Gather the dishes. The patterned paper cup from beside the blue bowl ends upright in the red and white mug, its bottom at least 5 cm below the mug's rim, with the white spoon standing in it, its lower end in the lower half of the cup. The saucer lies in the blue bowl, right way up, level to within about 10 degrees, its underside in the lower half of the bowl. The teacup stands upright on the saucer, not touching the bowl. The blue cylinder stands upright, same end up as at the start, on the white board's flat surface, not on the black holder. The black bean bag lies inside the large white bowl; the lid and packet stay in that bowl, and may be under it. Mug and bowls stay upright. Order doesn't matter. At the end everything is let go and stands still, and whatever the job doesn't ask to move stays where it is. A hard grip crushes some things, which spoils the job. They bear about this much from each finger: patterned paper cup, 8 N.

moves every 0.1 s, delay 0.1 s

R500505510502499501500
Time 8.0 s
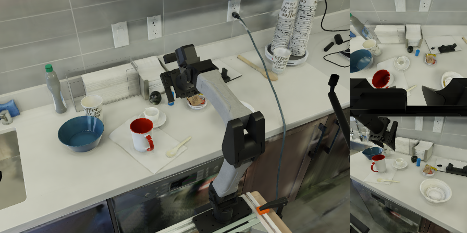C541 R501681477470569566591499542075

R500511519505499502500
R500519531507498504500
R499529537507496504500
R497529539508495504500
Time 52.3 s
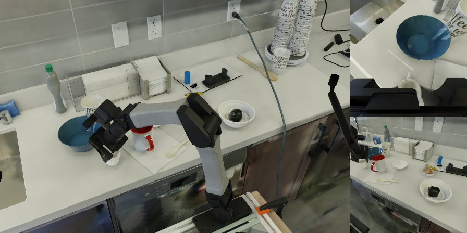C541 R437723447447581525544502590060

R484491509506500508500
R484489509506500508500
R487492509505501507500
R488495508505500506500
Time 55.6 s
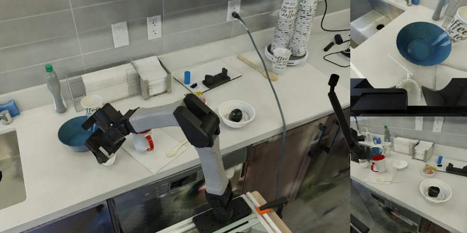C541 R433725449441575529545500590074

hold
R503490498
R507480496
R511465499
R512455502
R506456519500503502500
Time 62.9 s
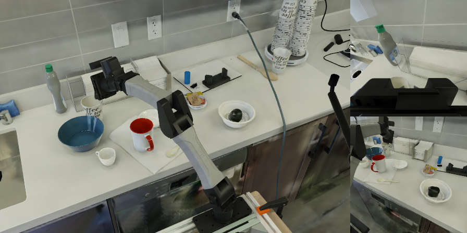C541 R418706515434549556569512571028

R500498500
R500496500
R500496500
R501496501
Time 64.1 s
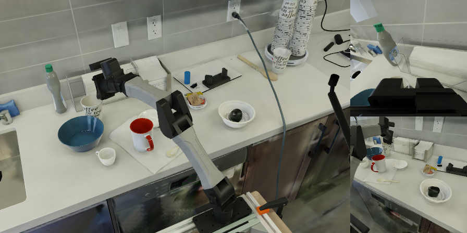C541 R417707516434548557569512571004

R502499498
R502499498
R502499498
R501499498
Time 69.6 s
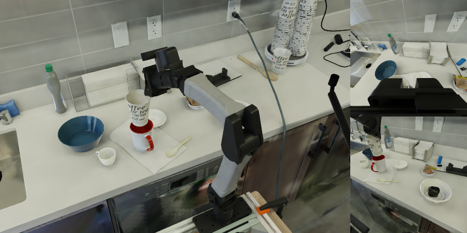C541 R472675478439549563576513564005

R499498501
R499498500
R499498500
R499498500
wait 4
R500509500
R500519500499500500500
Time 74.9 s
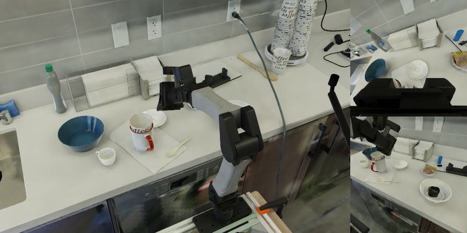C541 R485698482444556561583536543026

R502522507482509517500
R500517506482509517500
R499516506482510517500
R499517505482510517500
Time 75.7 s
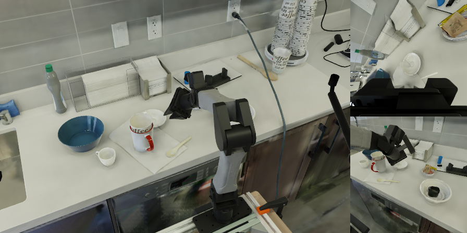C541 R491709486443562554574567503027

R503520507482510517500
R501515506487507514500
R500513505489505512500
R499511505491504511500
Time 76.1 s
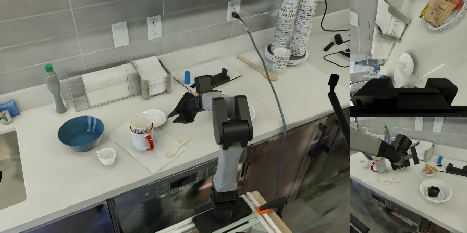C541 R494714488441563551565574483027

R499511505491504510500
R500512505491504509500
R499511503493502507500
R499511503494502507500
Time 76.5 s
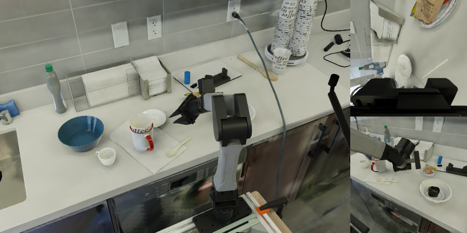C541 R495716489439562549557577473027

R500511503493502507500
R501512503493503507500
R499511503494502506500
R498508502496501504500
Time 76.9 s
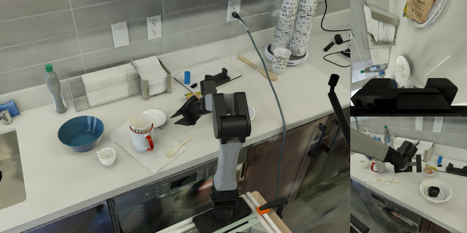C541 R496718490438562548553578467027

R496506501498500503500
R496505501499499503500
R497506500499499503500
R497506500
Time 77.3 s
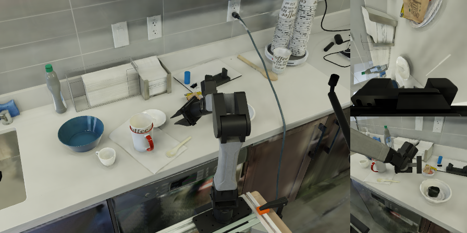C541 R496718490438562548551579466027

R497506500
R498504500
hold
hold
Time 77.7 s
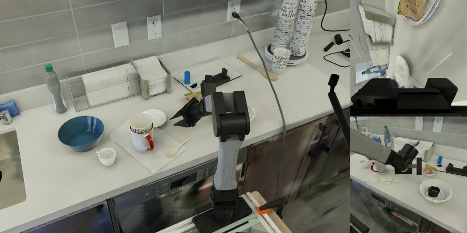C541 R495720490437561547550579465027

hold
hold
hold
R494505505
R487509510
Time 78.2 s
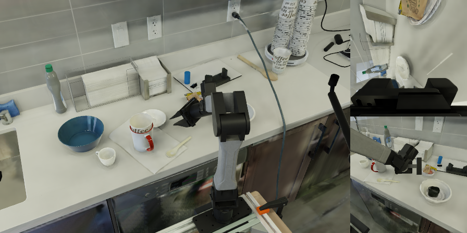C541 R495719490436561547550579465027

R481514515
R479513518
R485504518503501499500
R489498522505503499500
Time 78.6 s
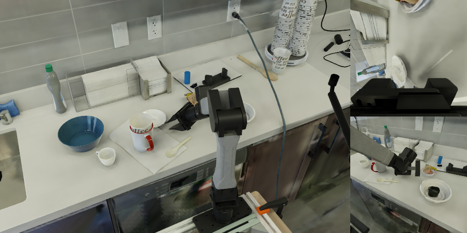C541 R490726491435562543550578462027

R490496523506503499500
R492496521505503499500
R492498518504502498500
R493498516503502498500
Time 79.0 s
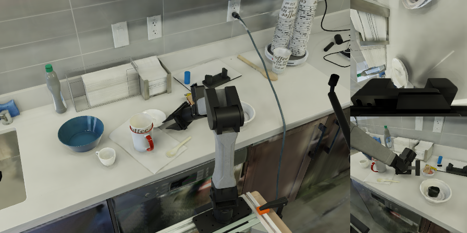C541 R487728494435562544549579463027

R493498517504502498500
R495497515504502498500
R495498514504502498500
R495498515503502498500
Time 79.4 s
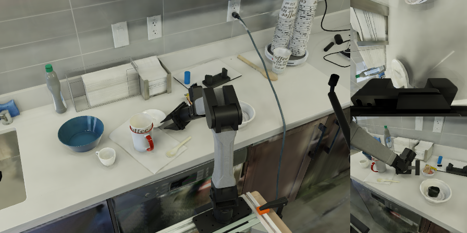C541 R485729496435562544549579463027

R495497515503502499500
R495497514503502499500
R495497512503502498500
R496497511503502498500
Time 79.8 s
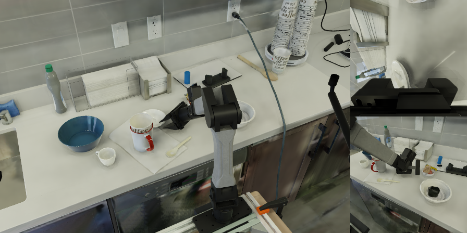C541 R484730497435561545549579463027

R497497510503501498500
R498497510503501498500
R499497509503501498500
R499497509503501498474
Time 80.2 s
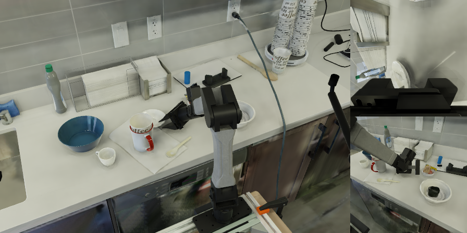C541 R483730498435561545549579463027

R500498507502501498474
R500498505502501499487
R500498503
R499496502
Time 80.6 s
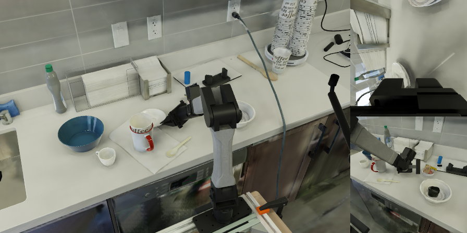C541 R483730499437562547550579464003

R499496501
R500496501
R499497501
R500497501
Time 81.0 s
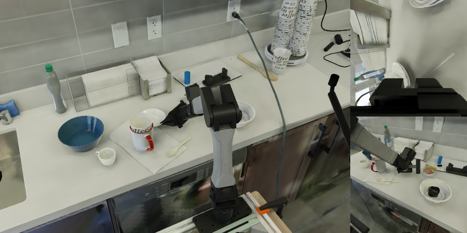C541 R483730500437562547550579464003

R500497501
R499497500
R499497500
R499497500
R500497500
R500497500
R500498500
R500498500
R500498500
R499498499
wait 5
R500486499
R500474499
R490456494499499499498
R480444489498499498498
R467443480495499495498
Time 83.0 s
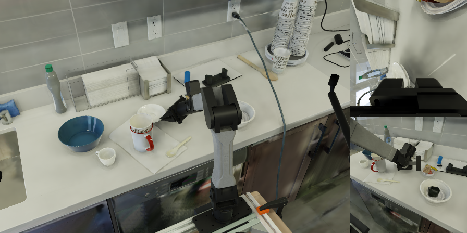C541 R482721500436560548550580466003

R461450473491500493498
R461460470487502491498
R465468469485505489498
R466473470484506488498
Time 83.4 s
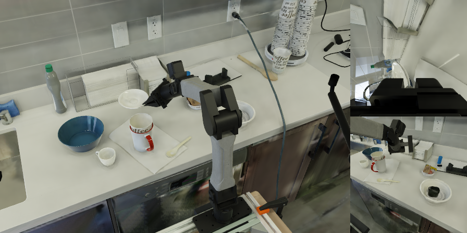C541 R465699494434560544554580472003

R466476470485506487498
R467494474486506487498
R470518479485506485498
R473539482483506483498
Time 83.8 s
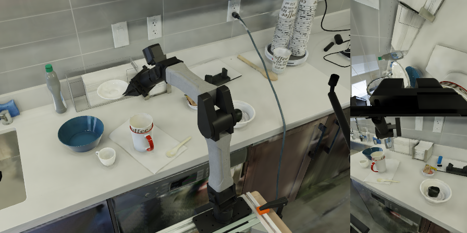C541 R449681485435564542557577471003

R485545489484507484498
R485541490488507486498
R481534489491506488498
R473529489493505489498
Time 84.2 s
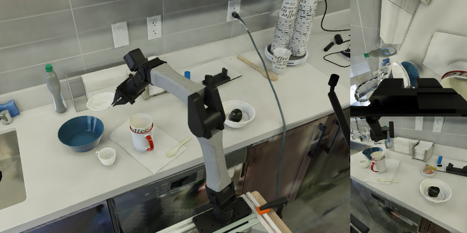C541 R440688478443575534565567463003

R477526493494504490498
R477529491493504490498
R480532492493504489498
R480532493493505489498
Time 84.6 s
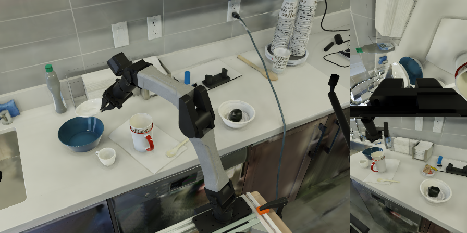C541 R430691473445578531568563462003

R484532495494505489498
R489529494494504490498
R493527496495504491498
R496524498495504491498
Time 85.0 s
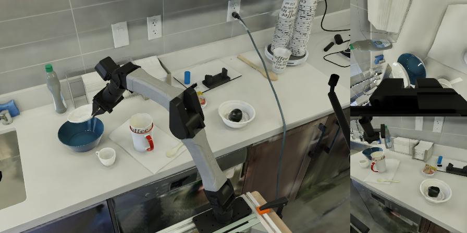C541 R422694470449581529571559460003

R496524499496504492498
R497524501496504492498
R497525498496503492498
R496525498496503492498
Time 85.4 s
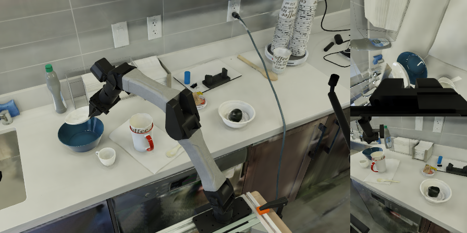C541 R420695470450582528571557459003

R497525498497503492498
R498524499497503492498
R501523501497503492498
R503522503497503493498
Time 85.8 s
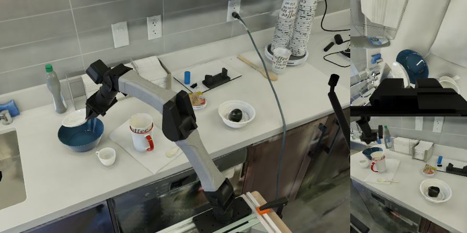C541 R417697468451583527572556459003

R505521503497503493498
R505521503497503493498
R504521503498503494498
R504521504498503494498
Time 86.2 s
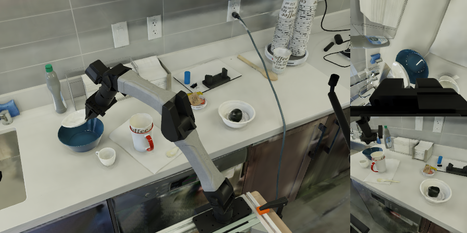C541 R417697468452584526573555458003

R504519503498503494498
R504517502498502495498
R503510500499501497498
R501502500
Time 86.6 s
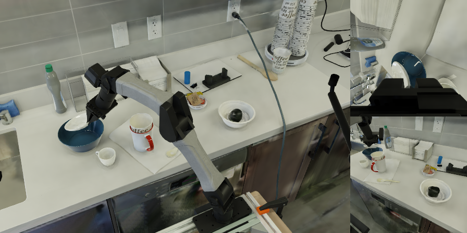C541 R418702469457586526574550456003

R500497500
R500497499
R500497499
R500497499
R499494500
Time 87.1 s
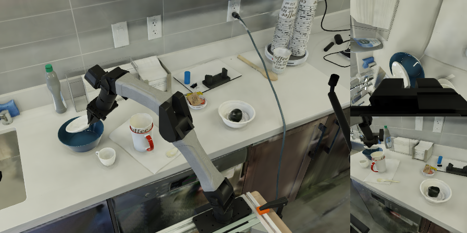C541 R418704469459587525575549455003

R499492501
R499492501
R499492501
R499493500
R500493500
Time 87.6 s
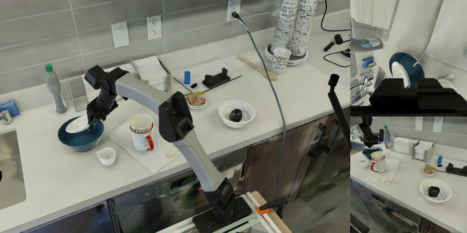C541 R418704469458587526575549455003

R500494500
R500495500
R500497500
R500499500
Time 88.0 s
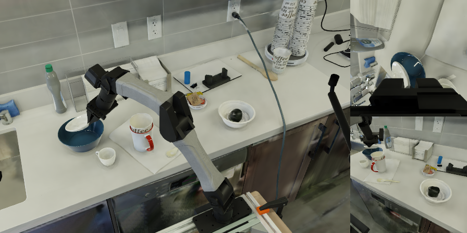C541 R418702469457587526574550456003

hold
R498510500
R497520501501499502498
R496528502
R494530502502499503498
